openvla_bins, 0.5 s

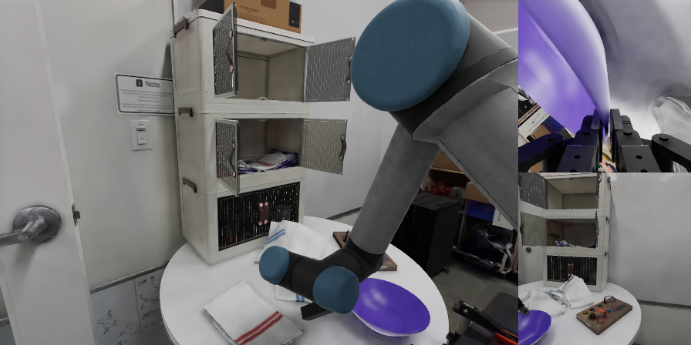R 232 327 687, 70 46 54, -71 55 45, 5. Camera 538, 1 -97 -23

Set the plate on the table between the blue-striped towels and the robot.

127 132 129 128 128 128 0
